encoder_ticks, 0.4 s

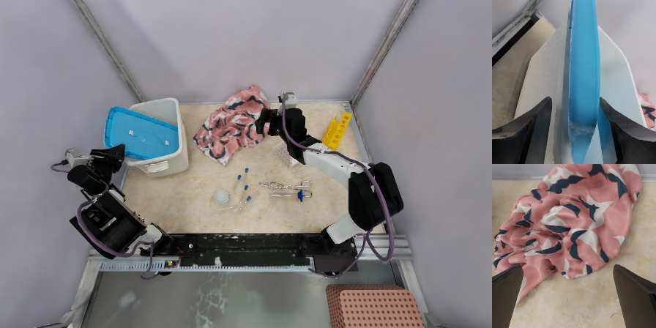R joints 27 91 60 16 4 18, 442 -89 214, 88 37 -29, 28 -91 -30, 89. L joints 50 77 27 46 39 -45, 328 493 203, 98 19 -5, 17 -67 73, 44. Camera -108 -23 859, 48 3 -87, 0 -100 -3
2355,3086,2726,2226,2092,2253,89,2612,2921,2360,2575,2488,1532,44

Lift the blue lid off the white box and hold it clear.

2355,3086,2726,2226,2092,2253,89,2604,2924,2373,2584,2480,1535,45
